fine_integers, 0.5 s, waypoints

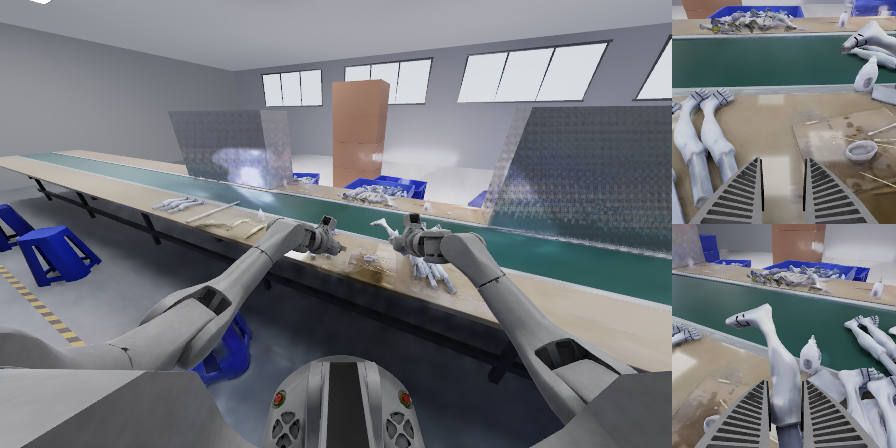R 493 -225 122, 87 3 -50, 3 -100 0, 34. L 506 9 75, 71 -36 -61, -45 -89 0, 43. Base. Camera -242 26 583, 89 0 -46, 0 -100 0
49301,-22487,12225,-27067,-410,-15634,3399,50639,887,7494,25721,-6217,12749,4289,0,0,0

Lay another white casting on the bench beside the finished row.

49301,-22485,12224,-27072,-406,-15639,0,51661,6518,6630,27930,-912,13652,4406,-15,-7,1
